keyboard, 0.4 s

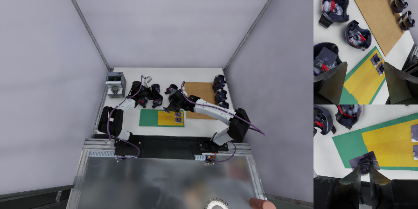R 63 817 410, -31 82 48, 81 49 -32, 14. L -16 812 512, 83 34 44, 54 -65 -53, 64. Camera 966, -3 88 47, 100 3 0

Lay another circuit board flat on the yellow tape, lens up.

R> a10 f33 s28 i3 e3 l22 x14 L> a6 f25 w15 i15 e9 j19 x5
